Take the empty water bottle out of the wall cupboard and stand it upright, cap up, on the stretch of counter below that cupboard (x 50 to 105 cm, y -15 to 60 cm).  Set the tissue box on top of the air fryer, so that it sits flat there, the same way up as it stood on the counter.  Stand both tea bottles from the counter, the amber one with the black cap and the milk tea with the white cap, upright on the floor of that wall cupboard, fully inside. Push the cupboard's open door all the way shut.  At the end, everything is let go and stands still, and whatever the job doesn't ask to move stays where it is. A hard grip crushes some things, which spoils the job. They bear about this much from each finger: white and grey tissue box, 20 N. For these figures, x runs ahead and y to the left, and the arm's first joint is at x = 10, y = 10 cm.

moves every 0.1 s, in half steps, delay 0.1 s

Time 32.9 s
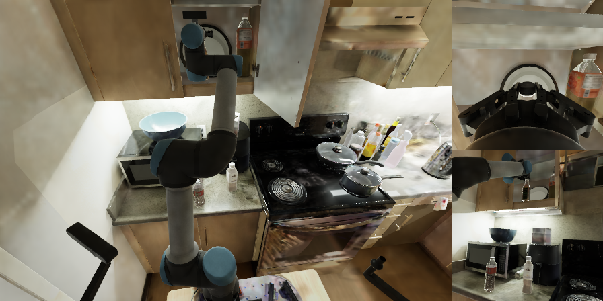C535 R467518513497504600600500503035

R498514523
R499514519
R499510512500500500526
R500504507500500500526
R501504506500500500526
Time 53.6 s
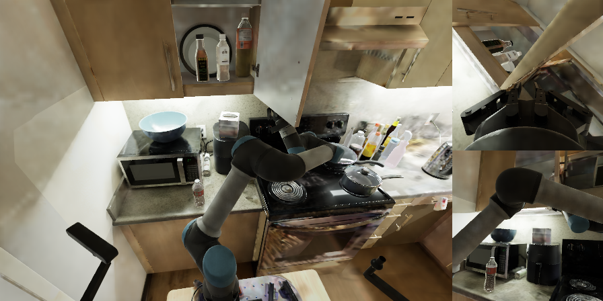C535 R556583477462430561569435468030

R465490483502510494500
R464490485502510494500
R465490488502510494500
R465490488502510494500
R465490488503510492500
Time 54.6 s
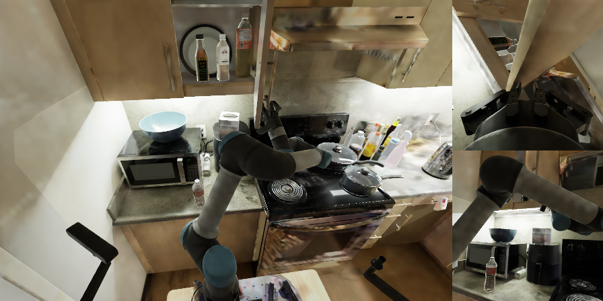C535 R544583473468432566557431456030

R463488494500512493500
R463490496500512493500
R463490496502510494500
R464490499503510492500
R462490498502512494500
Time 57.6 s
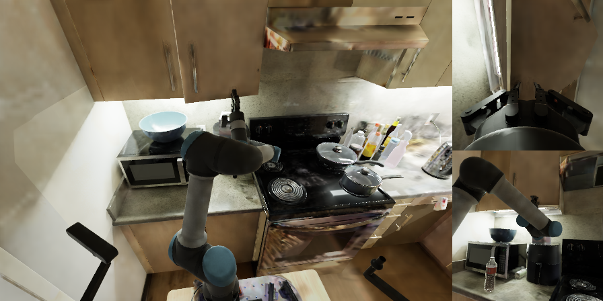C535 R508581487490436576509423437030

R480496525
R482496526
R482496526
R487496525
R491498523
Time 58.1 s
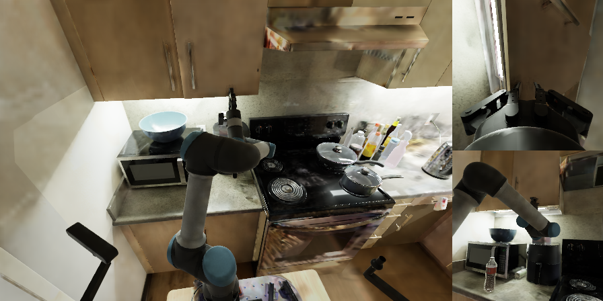C535 R504580493491436576508423436030

R494498515
R497498508
R500480478
R504464456
R506446431500500500540
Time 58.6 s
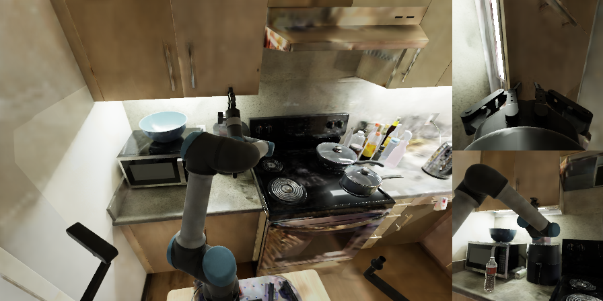C535 R504578492491436576508423436030

R509440421500500500540
R508442422500500500540
R506448429501500498540
R503468458501500498530
R500482478501500498519
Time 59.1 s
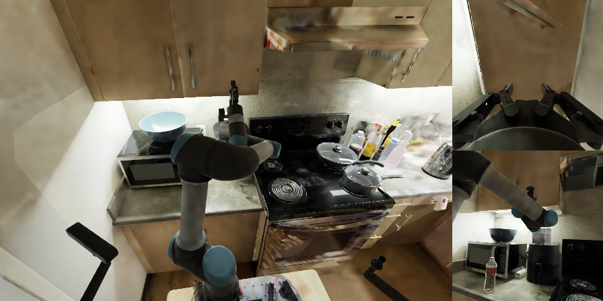C535 R506568478491436576508423436072

R498494496500500500507
R498494496
R498494496
R498494496
R497496498
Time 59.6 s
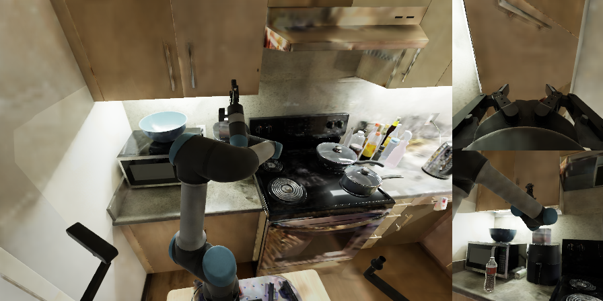C535 R506567477491436576508423437085

R498496499
hold
hold
hold
hold
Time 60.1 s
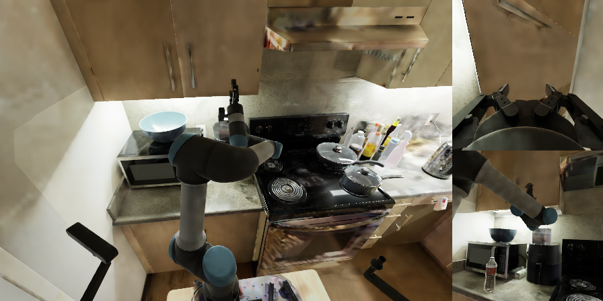C535 R506567477491436576508423436085

hold
hold
hold
hold
hold
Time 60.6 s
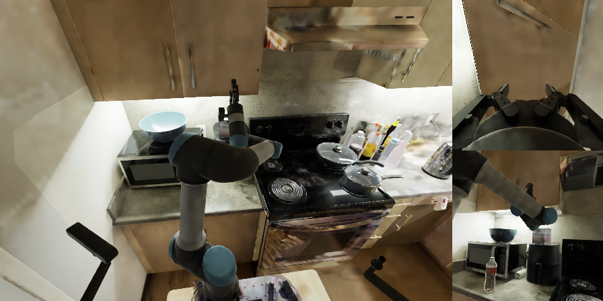C535 R506567477491436576508423436085

hold
hold
hold
hold
hold
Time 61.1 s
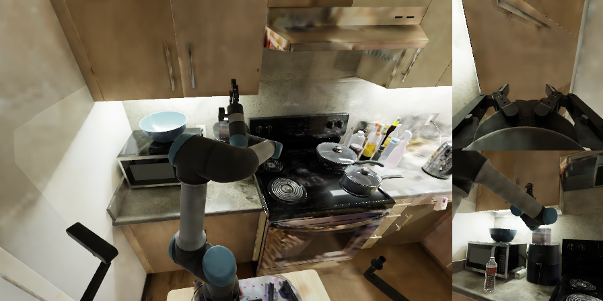C535 R506567477491436576508423436085

done
